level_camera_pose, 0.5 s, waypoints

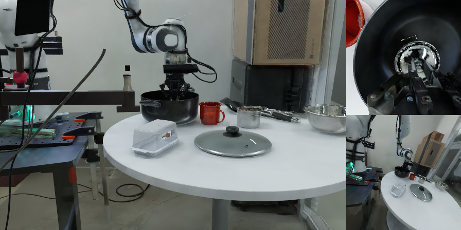R 6 280 1289, 0 100 -1, -99 -1 -15, 18. Camera 346, 0 25 97, 100 0 0
R502570572500600499401499485018

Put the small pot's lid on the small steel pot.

R502571573500600500401500485004
